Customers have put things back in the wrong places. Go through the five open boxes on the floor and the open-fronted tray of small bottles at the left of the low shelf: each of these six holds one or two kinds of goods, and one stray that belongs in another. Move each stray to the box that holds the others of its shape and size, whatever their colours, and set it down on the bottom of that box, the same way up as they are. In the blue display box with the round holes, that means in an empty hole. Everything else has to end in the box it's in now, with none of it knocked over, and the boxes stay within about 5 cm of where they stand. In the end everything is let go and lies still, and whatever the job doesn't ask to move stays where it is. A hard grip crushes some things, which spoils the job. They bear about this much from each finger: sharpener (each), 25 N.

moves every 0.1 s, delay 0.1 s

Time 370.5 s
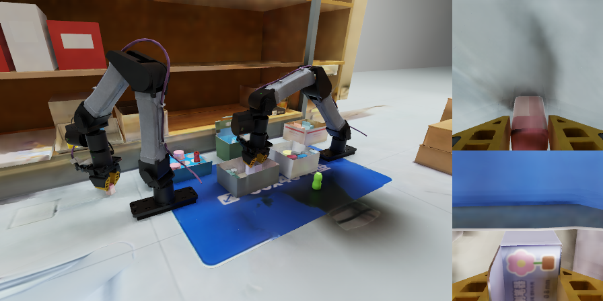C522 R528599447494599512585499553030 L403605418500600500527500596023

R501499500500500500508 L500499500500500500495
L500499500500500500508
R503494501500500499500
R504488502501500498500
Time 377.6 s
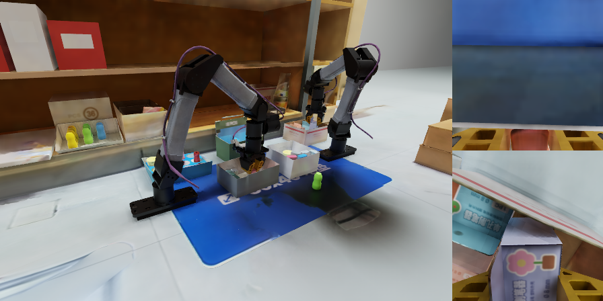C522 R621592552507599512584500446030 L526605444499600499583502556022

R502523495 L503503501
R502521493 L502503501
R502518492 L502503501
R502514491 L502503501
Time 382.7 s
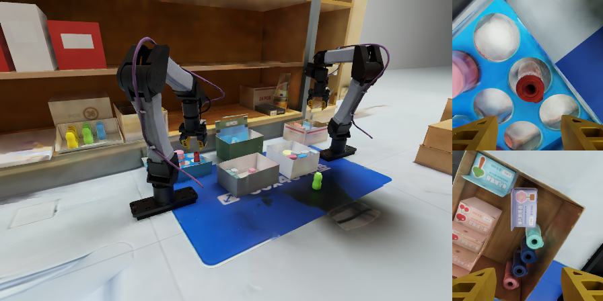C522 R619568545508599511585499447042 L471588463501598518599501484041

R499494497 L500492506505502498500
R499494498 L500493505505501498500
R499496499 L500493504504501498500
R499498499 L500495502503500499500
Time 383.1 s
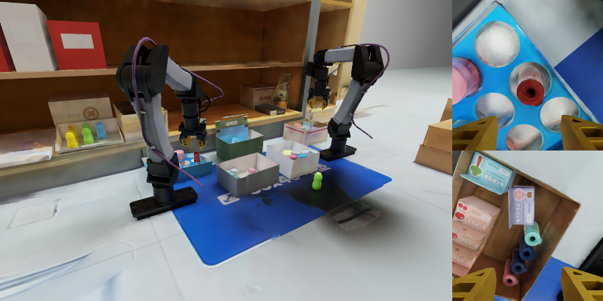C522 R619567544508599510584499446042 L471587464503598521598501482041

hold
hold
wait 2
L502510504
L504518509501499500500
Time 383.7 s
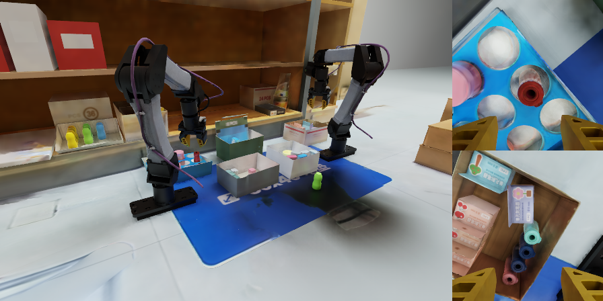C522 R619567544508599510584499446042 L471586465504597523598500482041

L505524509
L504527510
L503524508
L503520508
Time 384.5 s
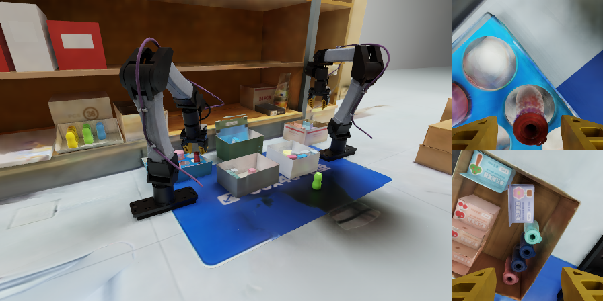C522 R619567544508599510584499446042 L472595468504597525598500482041

L501508500
L501508499497499501500
L501508499497499501500
L500508498497499501500
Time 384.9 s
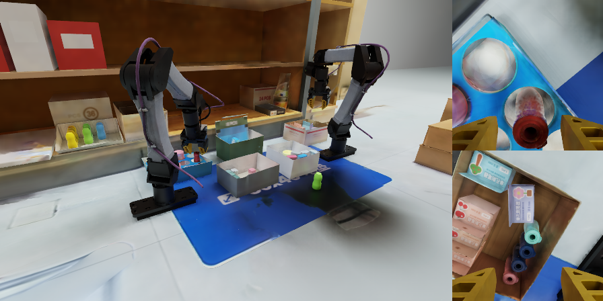C522 R619567544508599510584499446042 L472595468504597525598500482041

L500506499
L500503500
hold
hold
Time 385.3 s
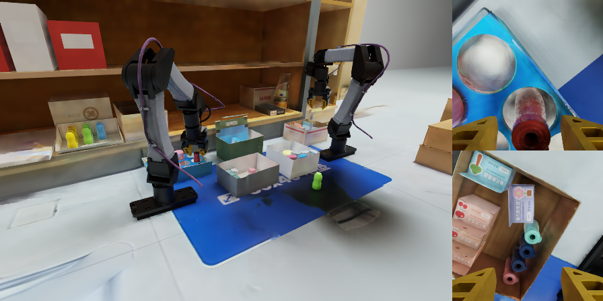C522 R619567544508599510584499446042 L472597468504597523598500483041

hold
hold
L500499500500500500495
L500499500500500500495
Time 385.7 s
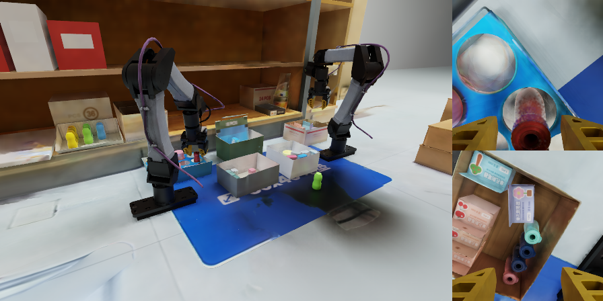C522 R619567544508599510584499446042 L472597468504597523599500483040

L500499500500500500495
L500499500500500500495
L500499500500500500495
L500499500500500500495
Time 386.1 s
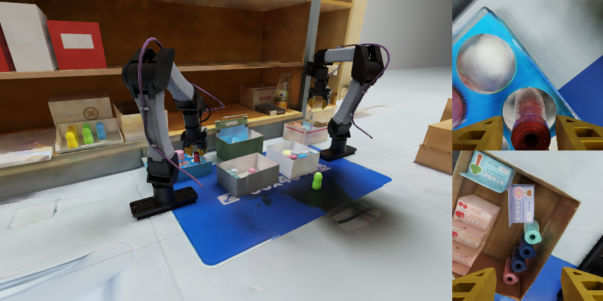C522 R619567544508599510584499446042 L472597468504597523599500483032

L500499500500500500495
L500499500500500500495
L500499500500500500495
L500499500500500500495
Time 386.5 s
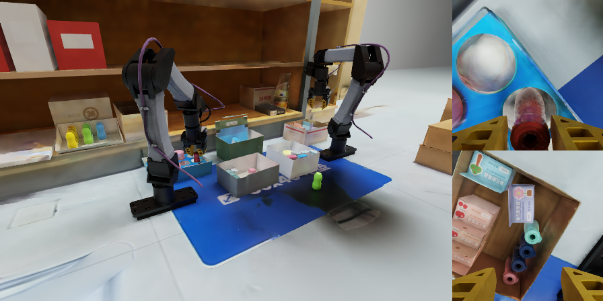C522 R619567544508599510584499446042 L472597468504597523599500483026

L500499500500500500495
L500499500500500500495
hold
L500493498499500500508
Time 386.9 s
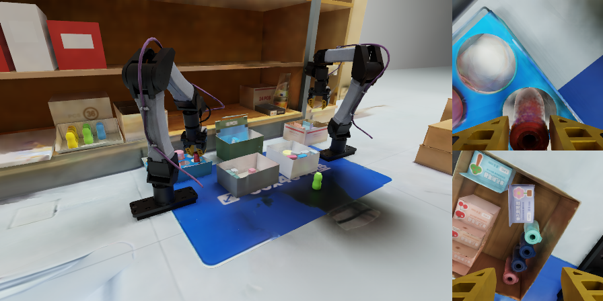C522 R619567544508599510584499446042 L472597468504597523599500483025

L499488497
L499482498
L500478498
L500472498500501500500
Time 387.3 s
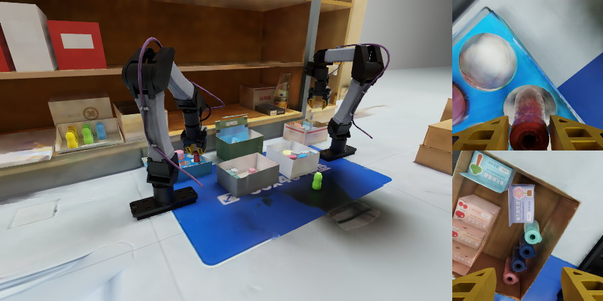C522 R619567544508599510584499446042 L472596468504598522599500483025

L500467497
L501462496
L501460493500502500500
L505454488499504500500
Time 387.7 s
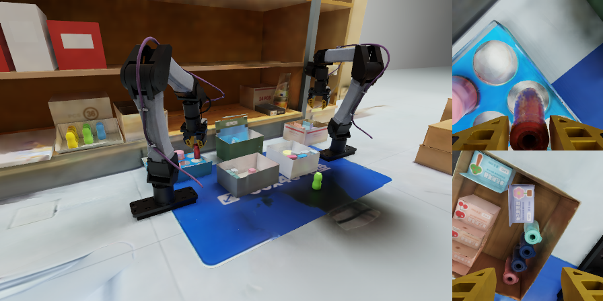C522 R619567544508599510584499446042 L472587469504597522599500483025

L509448484499506501500
L525447473500514500500
L537450462501521500500
L551462451502530499500
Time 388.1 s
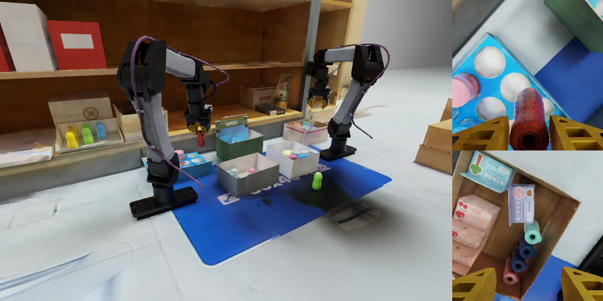C522 R619567544508599510584499446042 L479572466507597524596500473025

L557471447503534498500
L561483446503537497500
L562488447503539497500
L563492448503540496500
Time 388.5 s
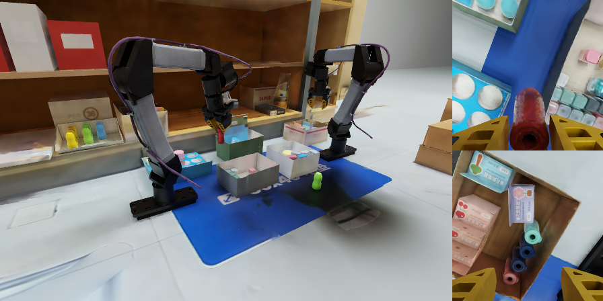C522 R619567544508599510584499446042 L500565449517596521578500438025

L564493448503541496500
L566499449502540496500
L570504451501539496500
L571511453500535497500
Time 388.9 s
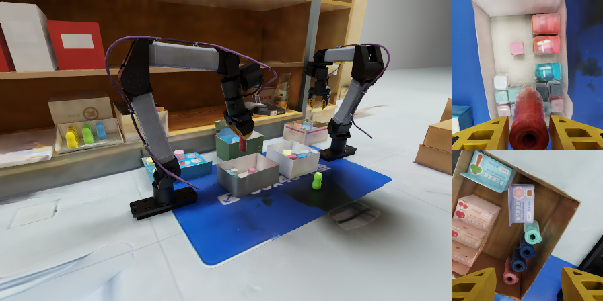C522 R619567544508599510584499446042 L519566430524596512544500410025

L572515455500533497500
L570526458500528498500
L566535461500524498500
L553542471500518498500
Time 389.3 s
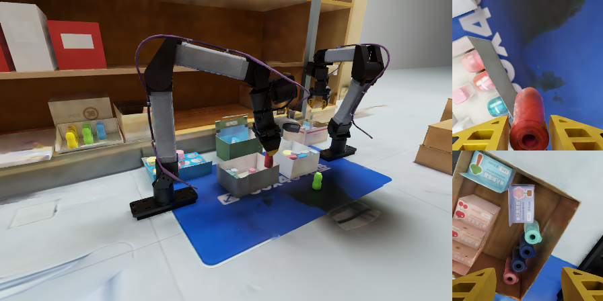C522 R619567544508599510584499446042 L539574415523597503513500401025

L543544479500513498500
L530537489500508496500
L520533495499506496500
L511528499499504496500
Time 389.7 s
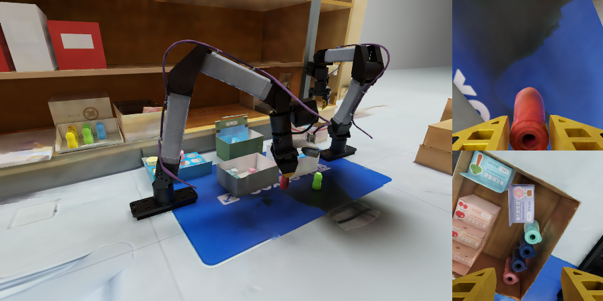C522 R619567544508599510584499446042 L550588408521598501502501400025

L506525500499503497500
L505522499499503498500
L505520499499503498500
L503518499
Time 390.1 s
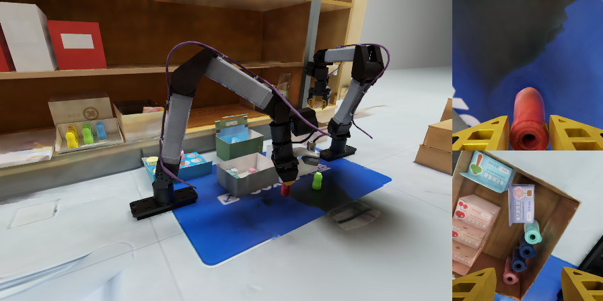C522 R619567544508599510584499446042 L551594408523597501501501400025

L500516499499503500500
L500512499
L501509499
L500508499
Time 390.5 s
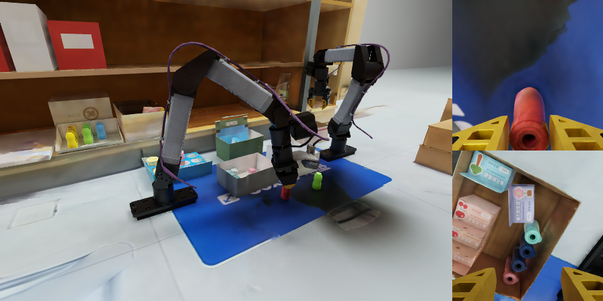C522 R619567544508599510584499446042 L551597408523597501501501400025

L500508499
L499507499
L499505499
hold
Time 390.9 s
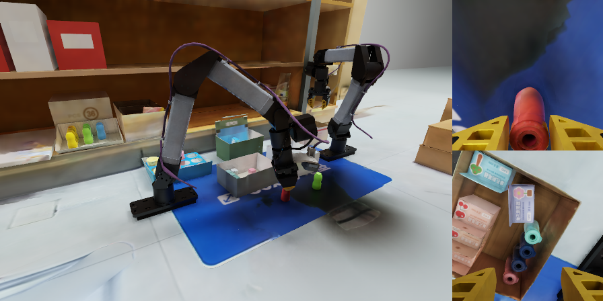C522 R619567544508599510584499446042 L551598408523597500499501400025

hold
hold
L500501500499499500526
L500501499499499500526
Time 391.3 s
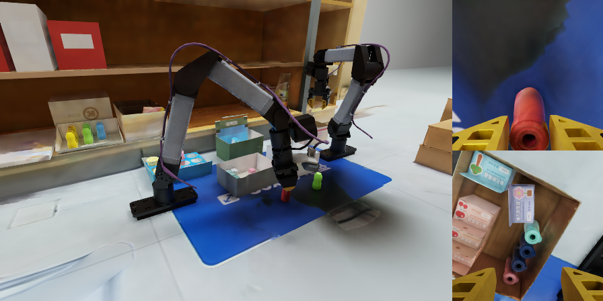C522 R619567544508599510584499446042 L551599408523597500498501400030

L499500500500499501515
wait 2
L500499501
L498490501
L496480501500499502500
L497471503500498501500
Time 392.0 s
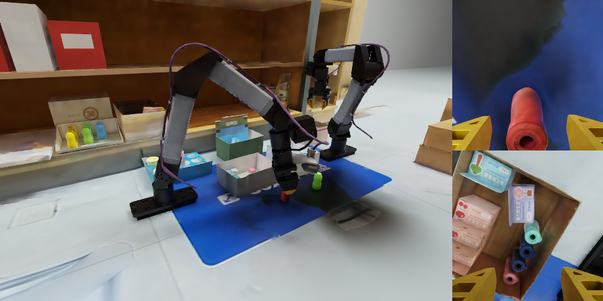C522 R619567544508599510584499446042 L551599407522597499497500400050

L499463504501497500500
L500463511500489499500
L499463519500482499500
L502459536499468497519
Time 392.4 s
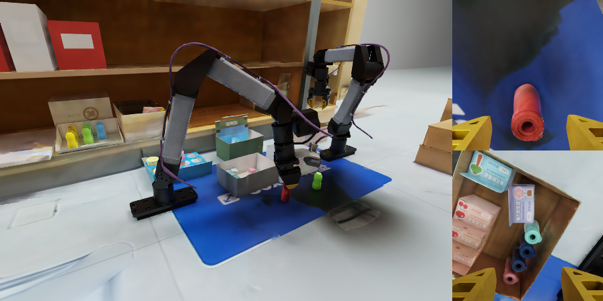C522 R619567544508599510584499446042 L552594408521598499501499400050

L504456549499457495519
L507454562499447494508
L507457568499441494500
L507465571499438495500
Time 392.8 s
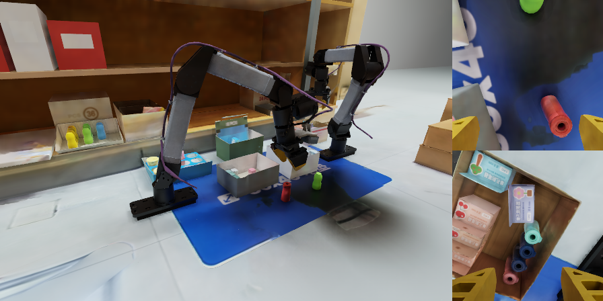C522 R619567544508599510584499446042 L556582422526596504539493408068

L505478571498436497500
L503491568497436498500
L503497566497436497500
L502502564498436496500
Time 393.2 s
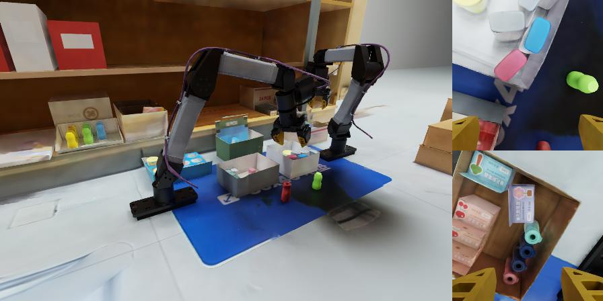C522 R619567544508599510584499446042 L561576443527595516584486447067

L503506562498437496500
L501510555499443496500
L499513549500448497500
L495513536501459499500
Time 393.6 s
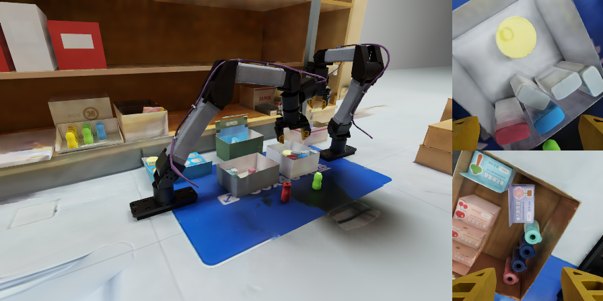C522 R619567544508599510584499446042 L566579461520595525598479501067

L495510528502468499500
L492504517502479501500
L491499512503487502500
L490495510504492502500
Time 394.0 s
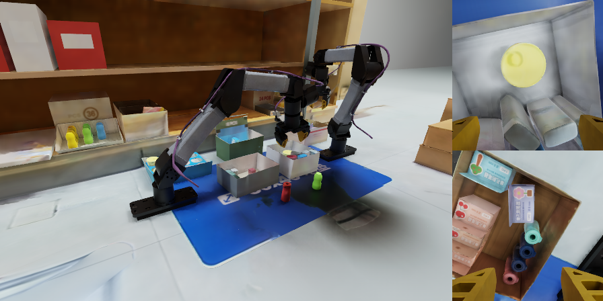C522 R619567544508599510584499446042 L568584467516595527593476529067

L490495509504494503500
L490495509504495503500
L490495509504496503500
L492495508503497503500
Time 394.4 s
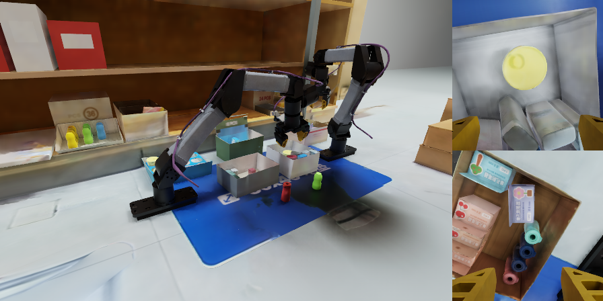C522 R619567544508599510584499446042 L567584468514595529592476532067

L494496506502498502500
L497496503
hold
hold
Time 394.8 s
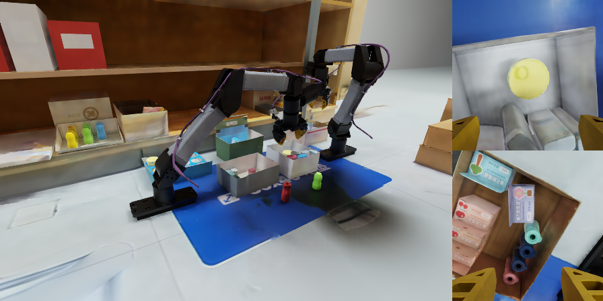C522 R619567544508599510584499446042 L565583470512594532591477534067

hold
L501501499
L502501499
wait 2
L501501499
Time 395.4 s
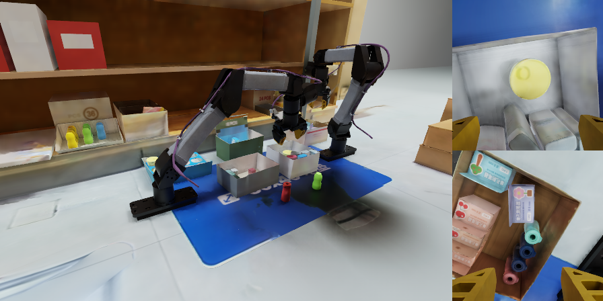C522 R619567544508599510584499446042 L565583470511594532591478534067

L501502499
L501502499
L501502499
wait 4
L503508503500500499504
L505516507
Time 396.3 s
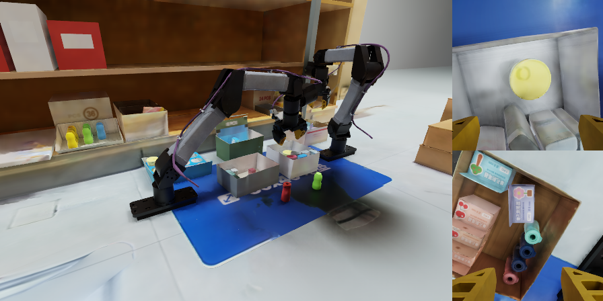C522 R619567544508599510584499446042 L565583470511594531591478534068

L506521508
L505526509
L504524510
L503522510
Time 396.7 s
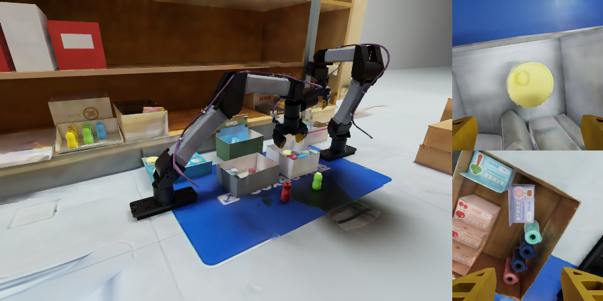C522 R619567544508599510584499446042 L566588471510595531592479534070

L504520510
L504520509
L504521509
L503522509
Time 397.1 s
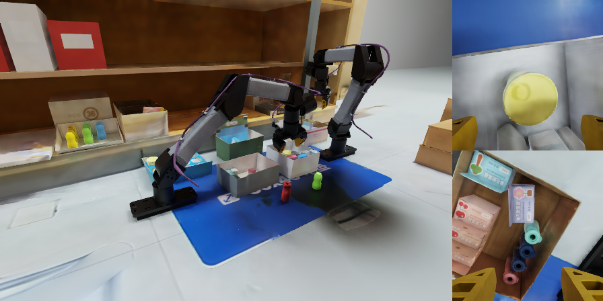C522 R619567544508599510584499446042 L567593473510594531591478535070

L503521508
L503520508
L502516506
L501514504
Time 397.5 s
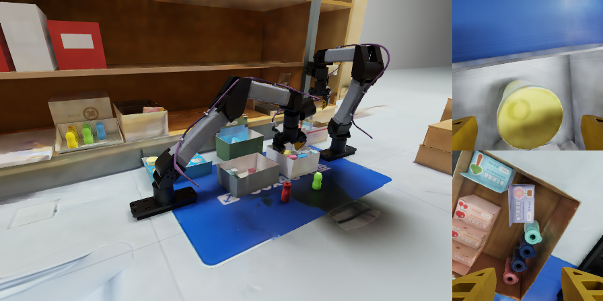C522 R619567544508599510584499446042 L568598475510594532591478535070

L500510503
L500507503
L500506503
L500506502
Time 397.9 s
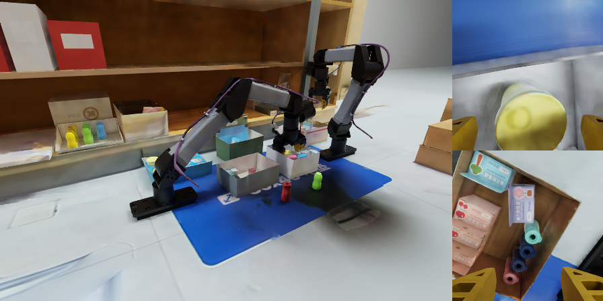C522 R619567544508599510584499446042 L568600475510594532591478535070

L500505502
L500505502
L500504501
hold
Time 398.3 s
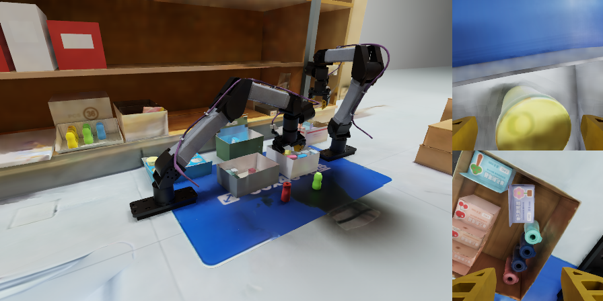C522 R619567544508599510584499446042 L567601475510594532591478535070

hold
hold
hold
hold
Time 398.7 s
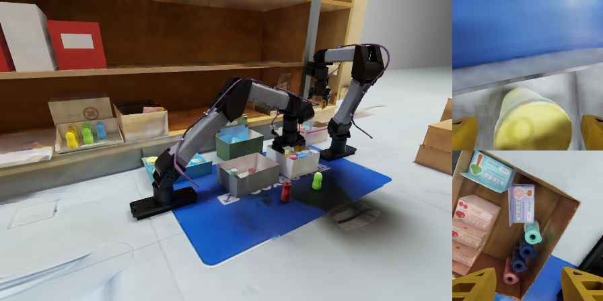C522 R619567544508599510584499446042 L568601476511594531591478534070

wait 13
L499498500500500501495
L499498500500500501495
L500498500500500500495
L501497501500500500495
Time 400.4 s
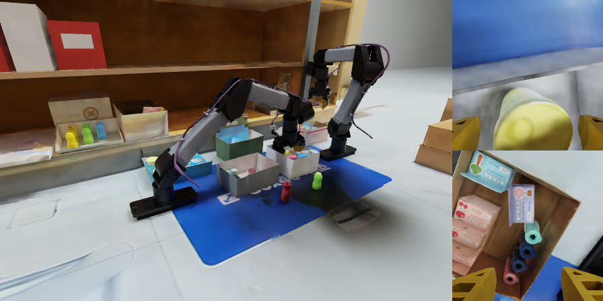C522 R619567544508599510584499446042 L568601476511594531591478534066

L501497501500500500495
L501497501500500500495
L501498500500500500495
L500499500500500500495
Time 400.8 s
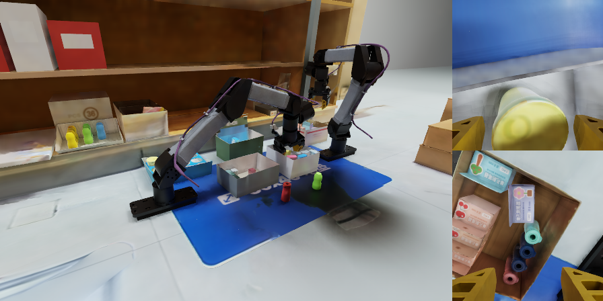C522 R619567544508599510584499446042 L568601476512594531591477534059

L499501499500500501495
L499501500500500501495
L500501500500500500495
L500501500500500500495
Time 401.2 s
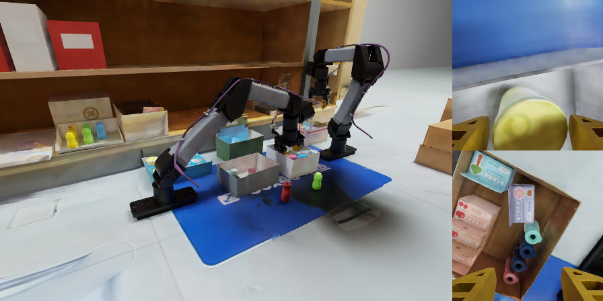C522 R619567544508599510584499446042 L568600476512594531591478534052

L500501500500500500495
L500502500500500500495
L500501500500500500495
hold
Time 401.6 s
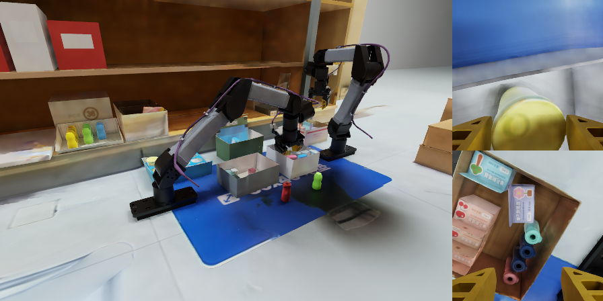C522 R619567544508599510584499446042 L568600476512594531591477534048

hold
L498495498500500501508
L496489496
L495484495
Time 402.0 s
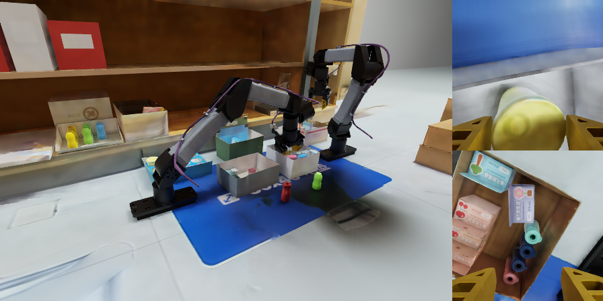C522 R619567544508599510584499446042 L568600476512594531591478534048

L493480495
L491473494
L491467493
L489457493
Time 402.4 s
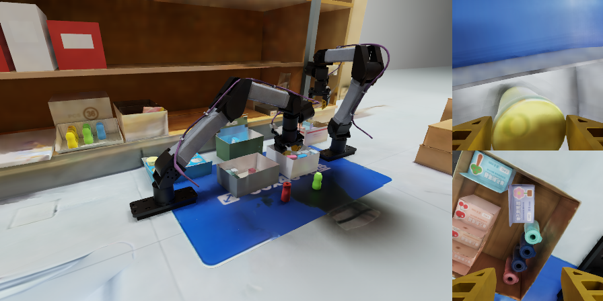C522 R619567544508599510584499446042 L567600475510595530592480534048

L489447493502500499500
R494500497504493498517 L489436494504500498500
R487499495509485496517 L487431494505500498500
R477501481512471494507 L481428494505500499500
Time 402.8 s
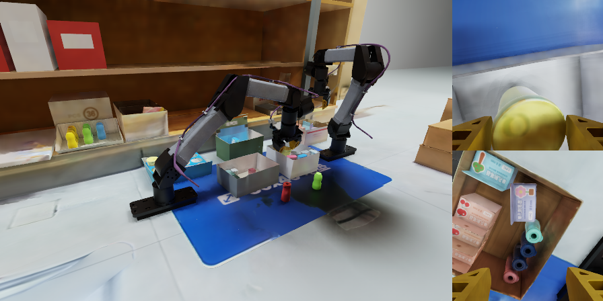C522 R617566544507599512586500449054 L564593473507595529592482535048

R473504469513461493500 L475428494505500501500
R474507457511452493500 L464422495507500503500
R476507452510449493500 L453416496508500505500
R476508450509448495500 L440416497510500506500
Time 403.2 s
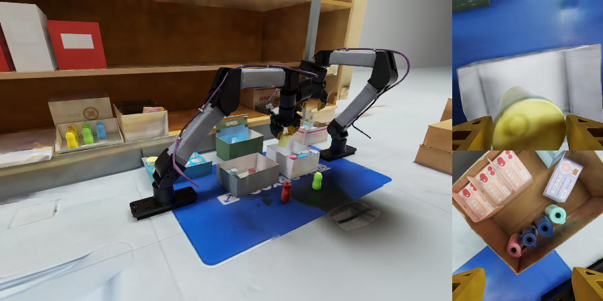C522 R606566531498596527600504493058 L559576472507595531592482534048

R475509448507448496500 L432418498512501506500
R475511444504450496500 L420432499512500506500
R474512441503452496500 L414448499511500507500
R474513436502453495500 L413471495508500507500
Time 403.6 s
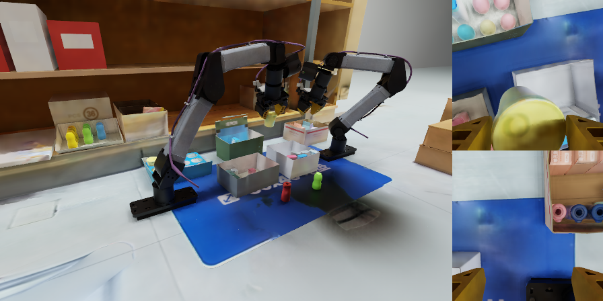C522 R594567511479594525584505554058 L541555470504592538593483532048

R473514433501455496500 L417486493506501505500
R470515431501459496500 L422502491504501504500
R467516429500461496500 L427508492504500501500
R465514426499463497500 L432517493503500500500
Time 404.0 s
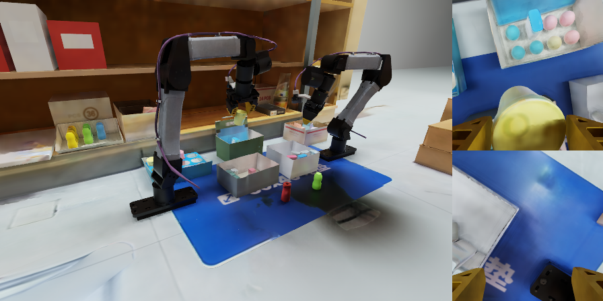C522 R587570488473596512543501590058 L512554465495593537594492533048

R463510422498464498500 L435523493501499499500
R462508419497464498500 L439529494500499497500
R463508418496465498500 L442534495498498496500
R465511419497466496500 L445539497498497496500
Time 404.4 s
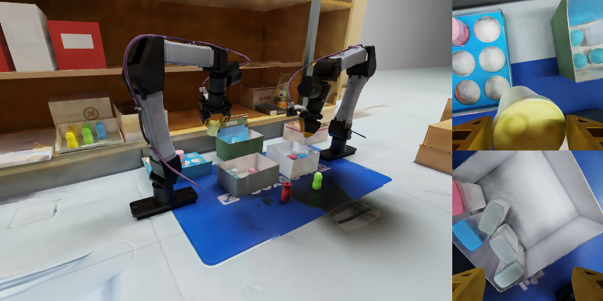C522 R577575465477597504506498600058 L487565461489594532592498539048

R467514420498467495500 L448542500497497496500
R470515423500468494500 L457541503498497496500
R473517427501470493500 L464538506498498496500
R473518429502471493500 L477530509501499496500
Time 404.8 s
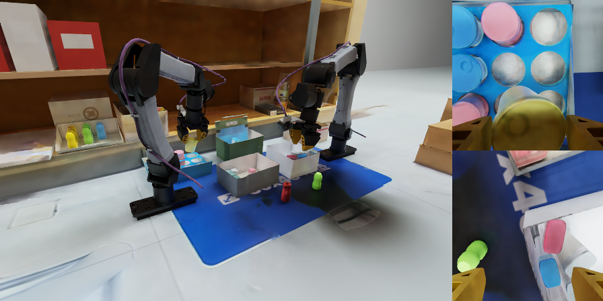C522 R566579440482598496474499597058 L467580458485597521587503549048

R474520431502472493500 L483525510502500497500
R478521440503475493500 L491522510503501497500
R484523450505478493500 L495522508502501498500
R492522467505482493500 L499515506502501498500
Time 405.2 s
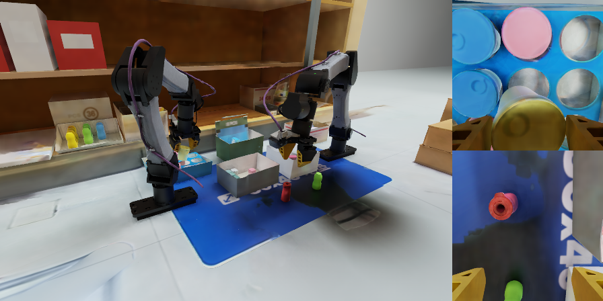C522 R554582416484598491451500587058 L460588459486597519586503551048

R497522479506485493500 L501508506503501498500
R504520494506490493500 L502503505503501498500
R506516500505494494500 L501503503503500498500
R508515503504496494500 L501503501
